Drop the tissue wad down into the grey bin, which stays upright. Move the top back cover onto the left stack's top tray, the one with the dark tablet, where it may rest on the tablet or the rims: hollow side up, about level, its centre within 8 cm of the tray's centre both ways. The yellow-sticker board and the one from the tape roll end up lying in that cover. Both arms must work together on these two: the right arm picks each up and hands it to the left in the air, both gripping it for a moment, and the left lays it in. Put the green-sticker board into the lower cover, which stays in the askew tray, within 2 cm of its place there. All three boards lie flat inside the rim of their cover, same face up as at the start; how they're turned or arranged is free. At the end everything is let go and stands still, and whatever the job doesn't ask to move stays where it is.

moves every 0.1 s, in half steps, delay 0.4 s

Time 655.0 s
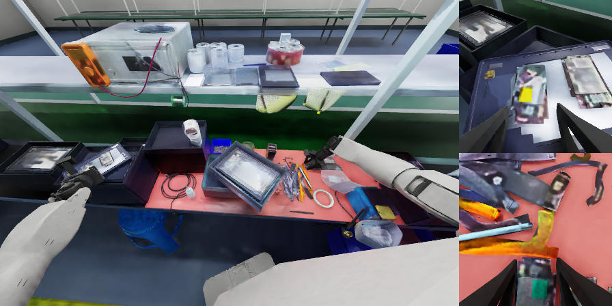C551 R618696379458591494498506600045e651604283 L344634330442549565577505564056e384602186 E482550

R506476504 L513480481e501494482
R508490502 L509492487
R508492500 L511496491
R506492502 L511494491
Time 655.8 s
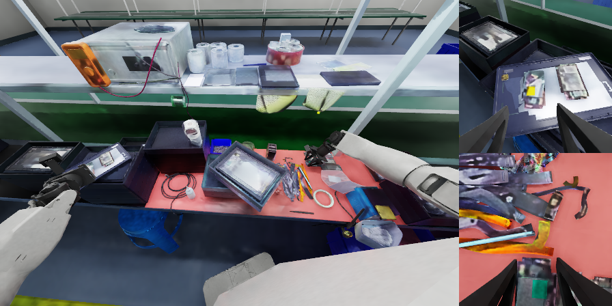C551 R616687379458591494498505600045e655600282 L349623323442548565576505564056e382597179 E482550

R502494502
R500496500
R500496500
hold
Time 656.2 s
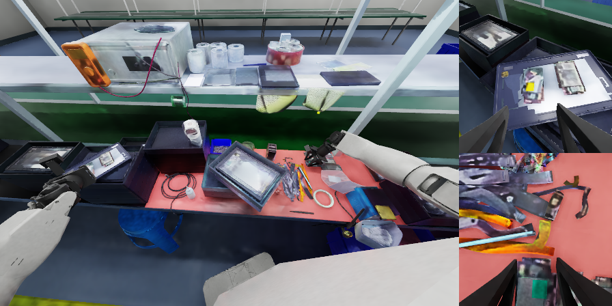C551 R616687379458591494498506600045e655599282 L350622322442549565577506564056e381596178 E482550

hold
R486476495
R473454488
R457428483502502500490
R453414481
R450410473
R450412473500502498490
R448412473
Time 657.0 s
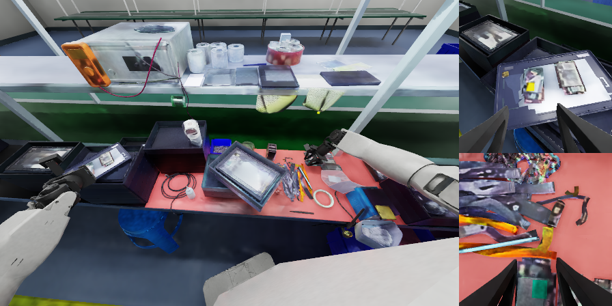C551 R610677377457590495500506600045e659593280 L351622322442549565576506564056e381596178 E482550

R448412473
R444412473500500498490
R440414472
R432422472500502498490
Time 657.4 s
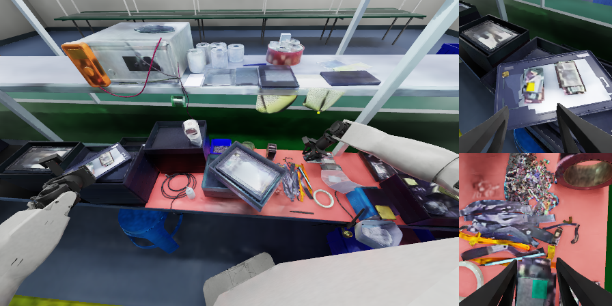C551 R600661373457590495501506600045e664584279 L351622322442549565576506564056e381596178 E482550

R424432469
R423448473
R423460477502502502490
R427472480
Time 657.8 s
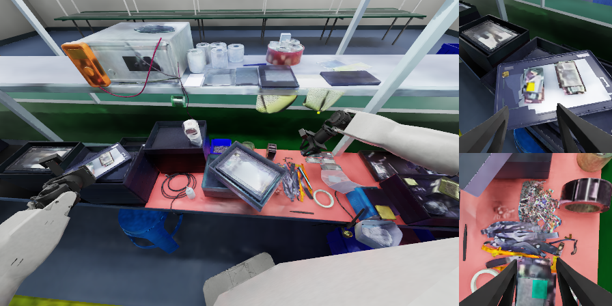C551 R589644368458591495503506600045e667576280 L351622322442549565576506564056e381596178 E482550

R427484480
R423488479
R421486481
R421490479502500504490
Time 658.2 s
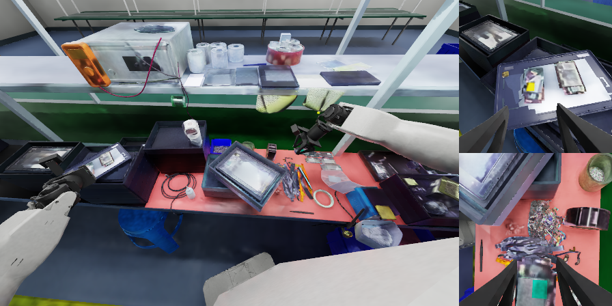C551 R575637362459591496505507600045e666577281 L350622322442549565576506564056e381596178 E482550

R421496481
R423500481502502502490
R421500481
R419498481
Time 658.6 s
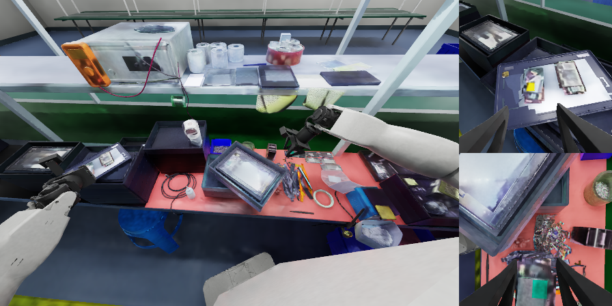C551 R562636358459591496505507600045e661586284 L350622322442549565576506564056e381596178 E482550

R423496483
R421498483504502502490e474492540
R421498483e490430566
R423492485e491400582
